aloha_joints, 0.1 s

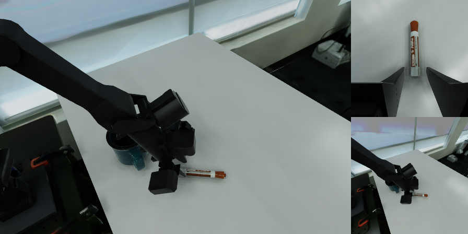R joints -15 108 50 -5 12 22, 368 -138 32, 37 -32 -87, -65 -76 1, 38. Camera 223 -351 512, 35 57 -74, 83 -56 -3
[-0.266, 1.889, 0.881, -0.089, 0.215, 0.383, 0.45]

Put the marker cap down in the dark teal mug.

[-0.277, 1.950, 0.892, -0.031, 0.215, 0.377, 0.35]
